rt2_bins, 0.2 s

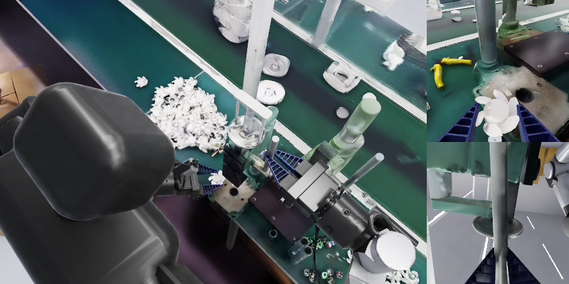R 349 -113 420, 3 100 -4, -99 2 -13, 14. L 333 20 62, 81 -52 -28, -54 -84 0, 45. Camera 46 -258 1062, 32 34 -88, 72 -69 0

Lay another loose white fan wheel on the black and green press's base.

0 128 128 128 128 128 128 255 128 117 126 128 127 118 151
